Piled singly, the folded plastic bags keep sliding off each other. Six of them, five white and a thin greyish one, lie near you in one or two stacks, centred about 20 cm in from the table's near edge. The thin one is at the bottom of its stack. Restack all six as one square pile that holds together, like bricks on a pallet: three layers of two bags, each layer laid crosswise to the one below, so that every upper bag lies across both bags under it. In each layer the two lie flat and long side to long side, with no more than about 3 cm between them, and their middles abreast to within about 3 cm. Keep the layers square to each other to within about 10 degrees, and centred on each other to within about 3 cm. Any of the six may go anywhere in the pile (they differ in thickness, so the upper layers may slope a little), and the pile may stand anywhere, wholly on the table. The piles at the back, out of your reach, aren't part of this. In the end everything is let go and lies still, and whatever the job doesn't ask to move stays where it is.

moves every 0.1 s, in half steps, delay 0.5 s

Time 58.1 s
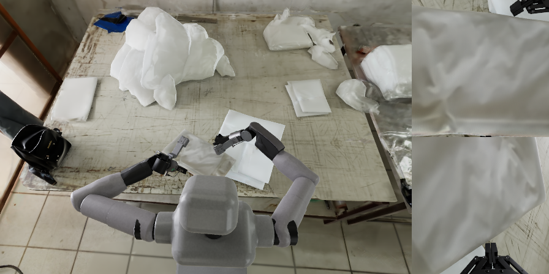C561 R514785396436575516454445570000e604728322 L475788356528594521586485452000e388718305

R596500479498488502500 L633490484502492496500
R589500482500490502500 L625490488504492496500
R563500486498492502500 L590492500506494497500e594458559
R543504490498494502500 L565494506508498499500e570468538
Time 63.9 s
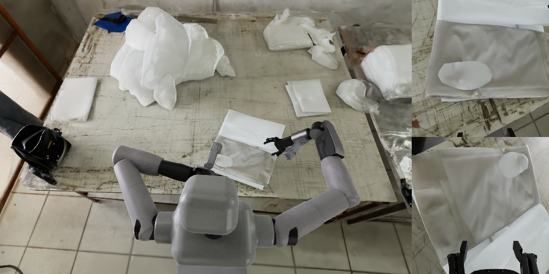C561 R582773383433574503443446561069e624708304 L514772345531589533591482464069e417706338

hold
hold
hold
hold
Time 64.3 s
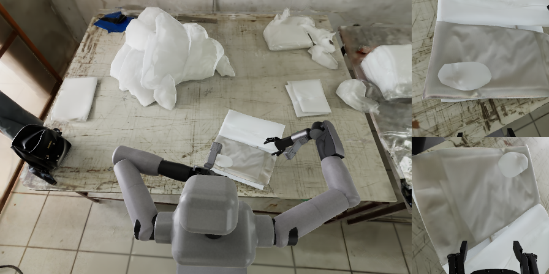C561 R582773383433574503443446561069e624708304 L514772345531589533591482463069e417706338

hold
hold
hold
hold
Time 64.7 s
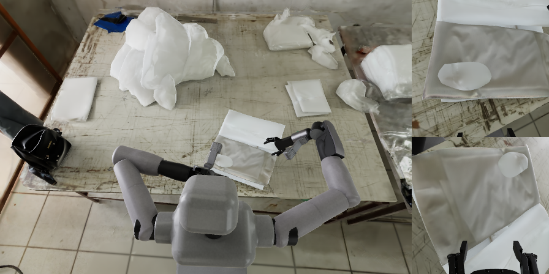C561 R582773383433574503443446561069e624708304 L514772345531589533591482463069e417706338

done
